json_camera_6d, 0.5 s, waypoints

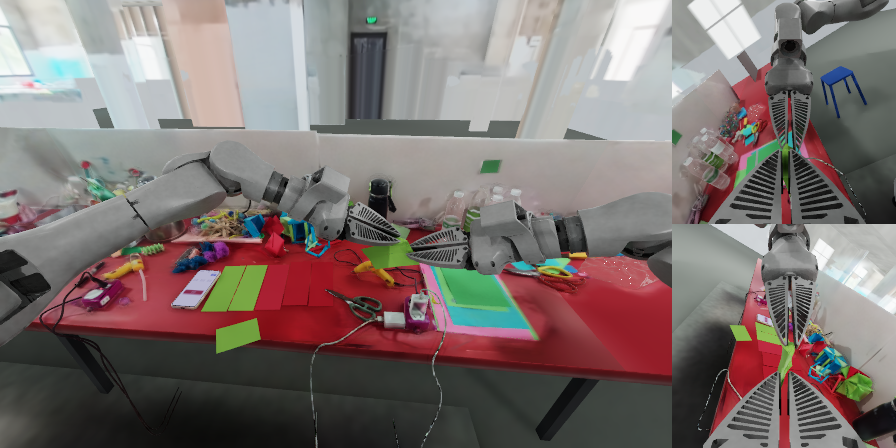R 165 59 572, -79 17 60, 20 -84 50, 9. L 116 28 558, 89 37 26, -20 84 -50, 8. Base. Camera 612, -1 -87 -50
{"right": {"position": [0.165, 0.059, 0.572], "rotation": [-0.586, -0.514, -0.627, 0.201, -0.841, 0.502], "gripper": 0.009}, "left": {"position": [0.116, 0.028, 0.558], "rotation": [0.403, -0.395, -0.825, -0.202, 0.841, -0.502], "gripper": 0.008}, "base": [0.000, 0.000, 0.000]}

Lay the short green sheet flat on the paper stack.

{"right": {"position": [0.165, 0.060, 0.573], "rotation": [-0.586, -0.514, -0.627, 0.201, -0.841, 0.502], "gripper": 0.000}, "left": {"position": [0.116, 0.027, 0.558], "rotation": [0.403, -0.395, -0.825, -0.202, 0.841, -0.502], "gripper": 0.032}, "base": [0.000, 0.000, 0.000]}
